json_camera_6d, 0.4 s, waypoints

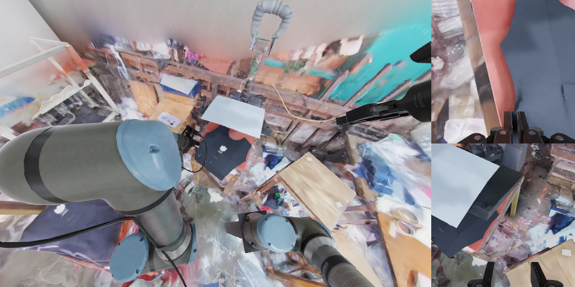R 375 -65 341, -10 9 99, 99 -6 10, 39. L -127 -4 845, 31 4 95, 80 52 -28, 9. Camera 747, 7 -56 -83
{"right": {"position": [0.375, -0.065, 0.341], "rotation": [-0.069, -0.994, 0.083, 0.993, -0.061, 0.102], "gripper": 0.039}, "left": {"position": [-0.127, -0.004, 0.845], "rotation": [0.507, -0.852, -0.130, 0.805, 0.522, -0.282], "gripper": 0.009}}

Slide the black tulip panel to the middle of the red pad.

{"right": {"position": [0.375, -0.065, 0.341], "rotation": [-0.070, -0.994, 0.083, 0.993, -0.061, 0.102], "gripper": 0.040}, "left": {"position": [-0.126, -0.008, 0.848], "rotation": [0.508, -0.851, -0.130, 0.804, 0.523, -0.284], "gripper": 0.000}}
